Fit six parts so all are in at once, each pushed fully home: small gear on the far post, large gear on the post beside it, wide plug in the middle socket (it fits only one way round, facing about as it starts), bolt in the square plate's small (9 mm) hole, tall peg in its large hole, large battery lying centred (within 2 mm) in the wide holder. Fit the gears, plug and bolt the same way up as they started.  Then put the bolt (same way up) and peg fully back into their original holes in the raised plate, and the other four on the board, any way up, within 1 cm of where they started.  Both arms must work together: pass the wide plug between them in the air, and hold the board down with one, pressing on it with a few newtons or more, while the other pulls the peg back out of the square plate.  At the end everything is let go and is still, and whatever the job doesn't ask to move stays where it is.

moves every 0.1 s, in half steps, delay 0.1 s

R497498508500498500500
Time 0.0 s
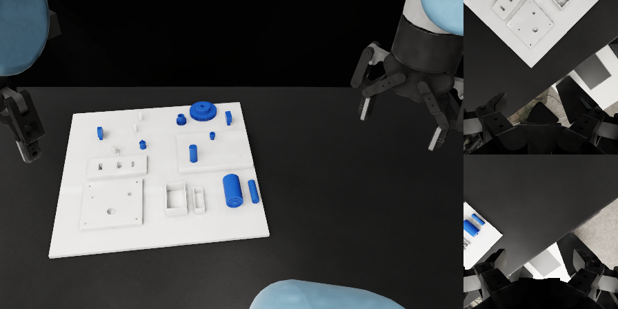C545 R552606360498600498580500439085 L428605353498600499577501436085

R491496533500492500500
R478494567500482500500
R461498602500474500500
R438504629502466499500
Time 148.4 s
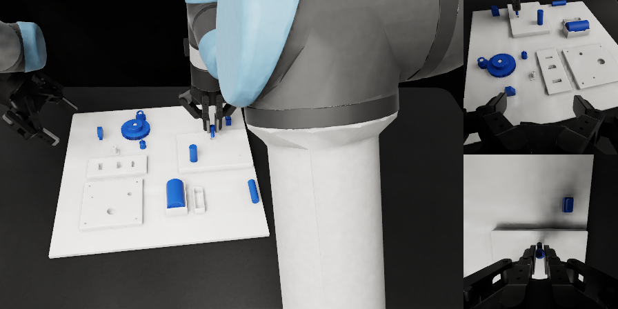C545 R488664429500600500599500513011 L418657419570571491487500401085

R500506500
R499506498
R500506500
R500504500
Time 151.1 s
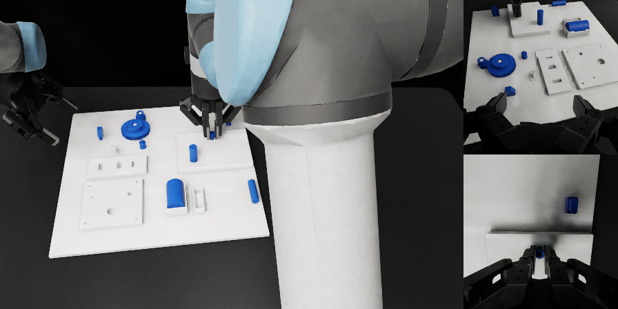C545 R488668429500600500599500514011 L418657419570571491487500401085

hold
R500502500
hold
R500504500
hold
hold
hold
R500504500
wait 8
R502502499
R502500499
R499500498501500502523
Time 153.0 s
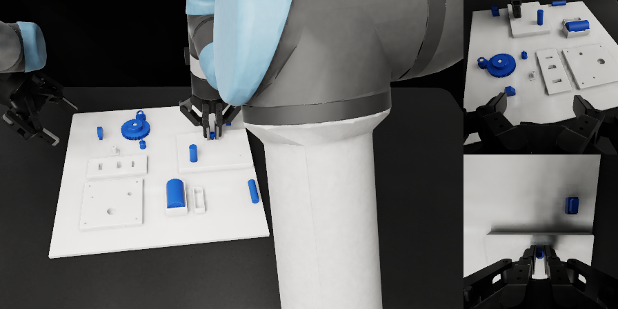C545 R488669429500600500599500514011 L418657419570571491487500401085

R499500498501500502523
R502494499500500500523
R503488501500500500512
R501474502
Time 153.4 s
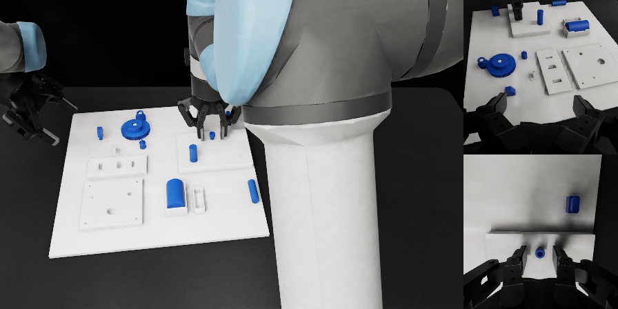C545 R488669428500600500599500514034 L418657419570571491487500401085

R499462503
R494456507
R485456511
R487470510
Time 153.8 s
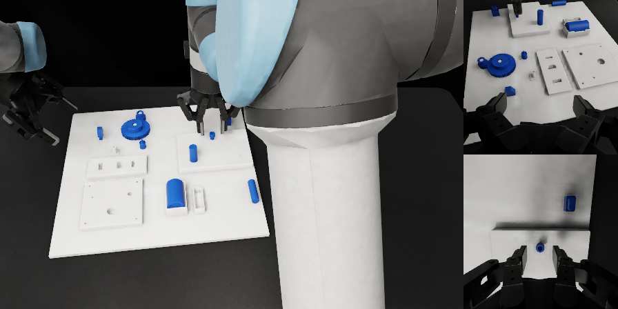C545 R487664428500600500599500513034 L418657419570571491487500401085

R492480506
R497490503
R499490503
R500490504
R499490503
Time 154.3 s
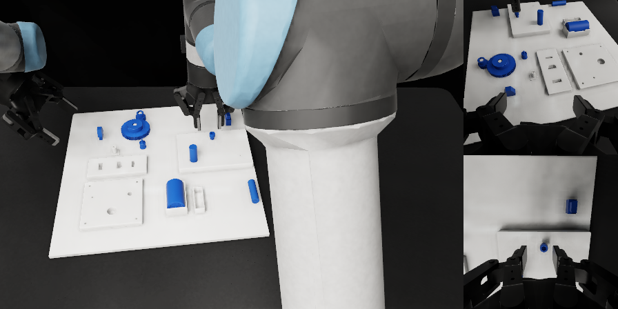C545 R486662429500600500599500513034 L418657419570571491487500401085

R499492503
R499496503
hold
hold
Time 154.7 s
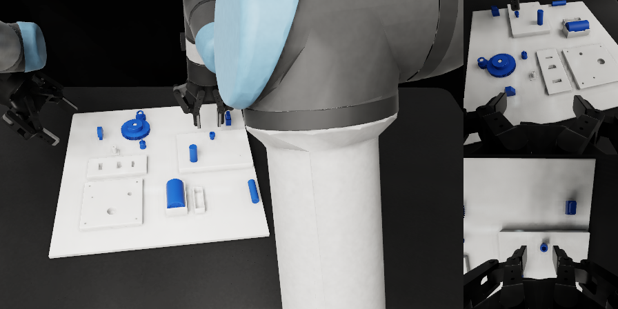C545 R486661429500600501599500513034 L418657419570571491487500401085

hold
R490500507
R464502527
R426506549
R390514568
R369520569
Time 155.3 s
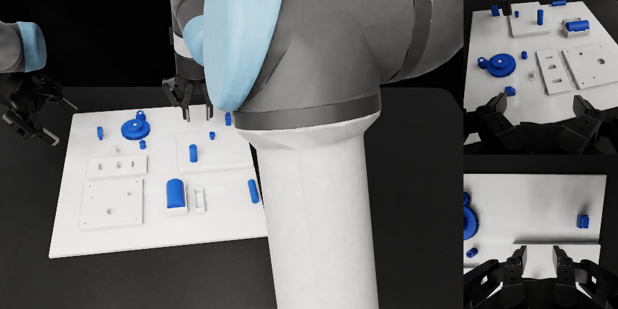C545 R477661436499600501599500513034 L418657419570571491487500401085

R363526561
R369530545
R392530529
R428524515
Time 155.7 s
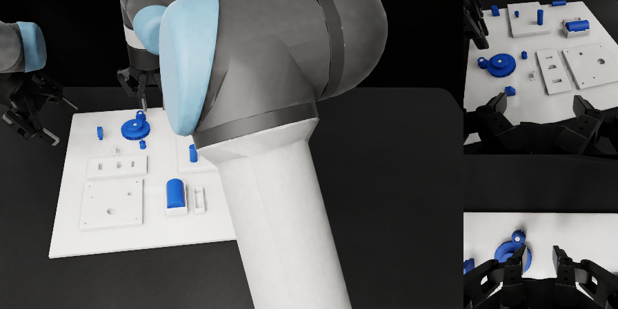C545 R453664446499600501599501514034 L418657419570571491487500401085

R469514503
R493508499
R501506497
R500506500
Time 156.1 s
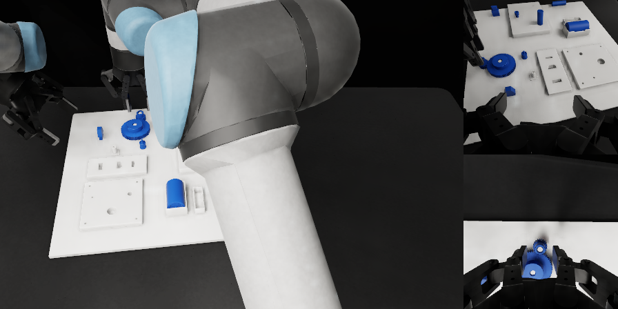C545 R447666448499600501599501514034 L418657419570571491487500401085

R500506500
R502506499
R501504497
R499504498
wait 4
R500508500
R500522500
R500528500
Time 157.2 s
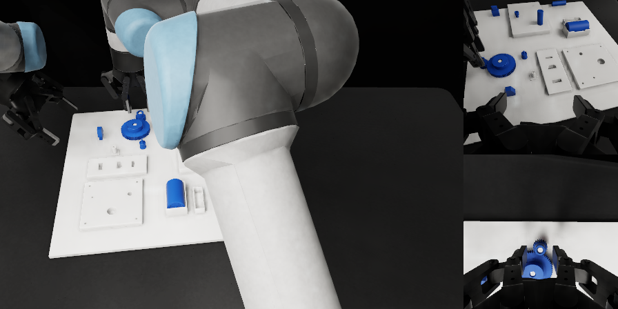C545 R447667448500600501599500514034 L418657419570571491487500401085

R502520499
R502510499
R501504497
hold
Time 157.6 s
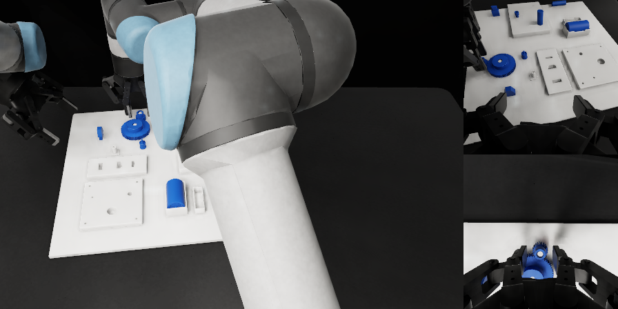C545 R447670448500600501599500514034 L418657419570571491487500401085

hold
hold
R500500500497500499466
R500500500497500499466
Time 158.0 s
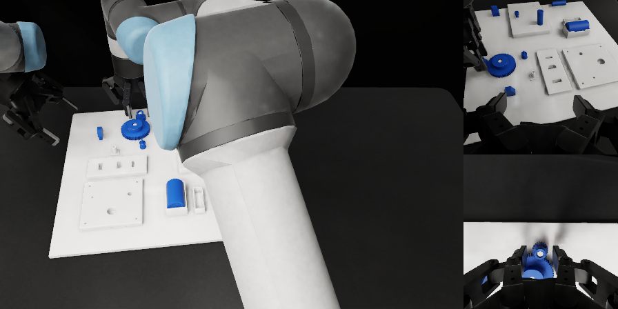C545 R447670447500600501599500514033 L418657419570571491487500401085

R501500502500500500468
R501500502500500500484
R500500500500500500485
R500500500500500500485
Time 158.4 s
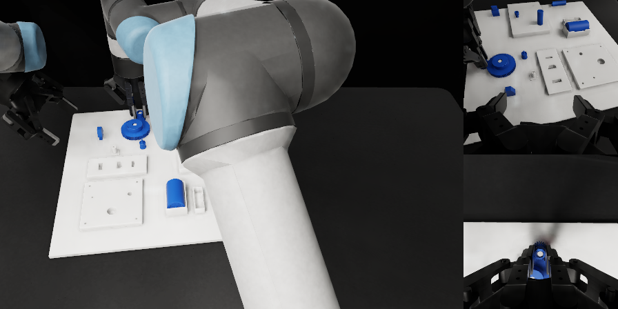C545 R447670448500600500599500514014 L418657419570571491487500401085

R500500500500500500485
hold
hold
hold
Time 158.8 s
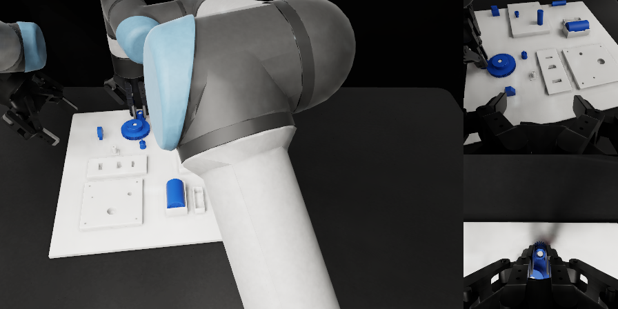C545 R447670447500600500599500514014 L418657419570571491487500401085

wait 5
R499498503
R499494503
R499492503
R499488503
R499486503
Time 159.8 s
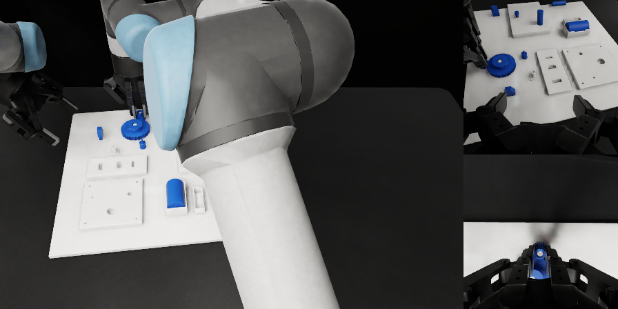C545 R447670448500600500599500514014 L418657419570571491487500401085

R499484503
R499482503
R499478503
R499478503
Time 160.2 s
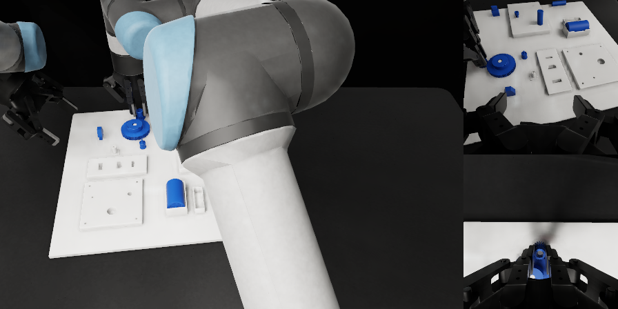C545 R447669448500600499599500514014 L418657419570571491487500401085

R499476503
R499476503
R499476503
R497472503
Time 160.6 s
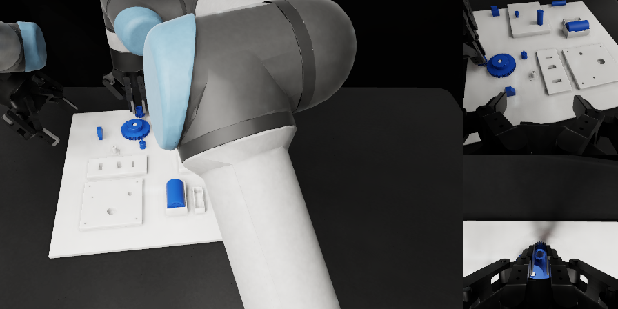C545 R447667448500600499599500514014 L418657419570571491487500401085

R497466503
R505460502
R515456500
R513466500
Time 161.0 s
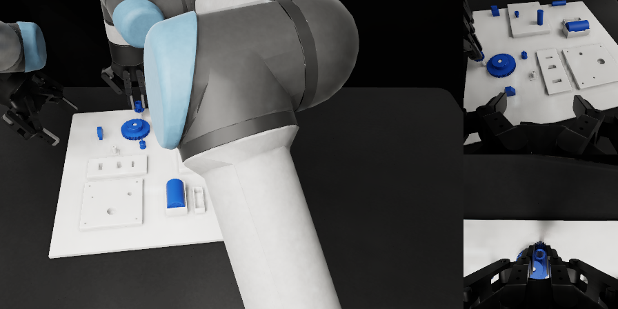C545 R447663448500600499599500514014 L418657419570571491487500401085

R507480501
R503492501
R503492501
R501492502
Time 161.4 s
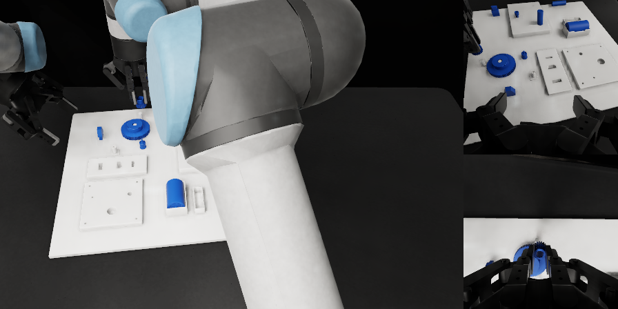C545 R448660448500600500599500514014 L418657419570571491487500401085

R501494502
hold
hold
hold
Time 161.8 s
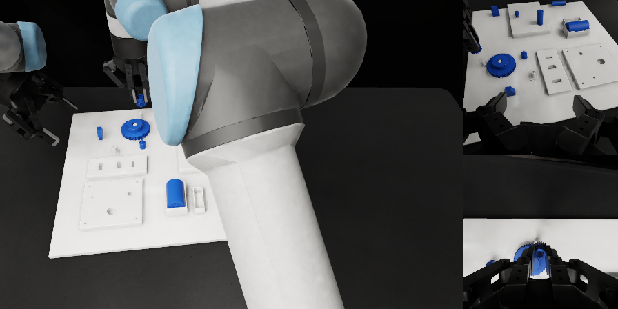C545 R448659448500600500599500514014 L418657419570571491487500401085

hold
R527510501
R586534496
R637554486
R628548481
R567524487
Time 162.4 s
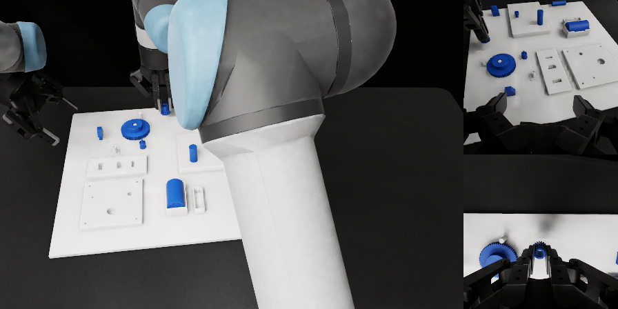C545 R464666446500600500599500514014 L418657419570571491487500401085

R518506496
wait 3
R500506500
R499516498
R499520498
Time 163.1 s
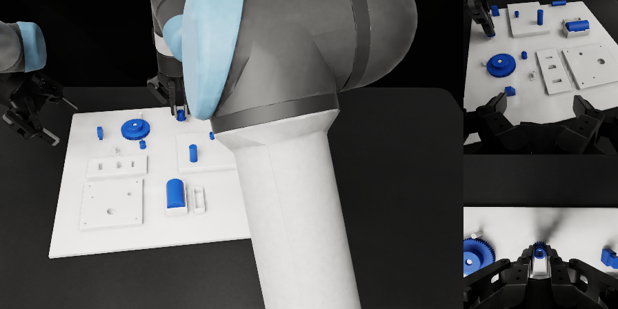C545 R470668445500600500599500514014 L418657419570571491487500401085

R499518498
R499512498
R499508498
R499508498
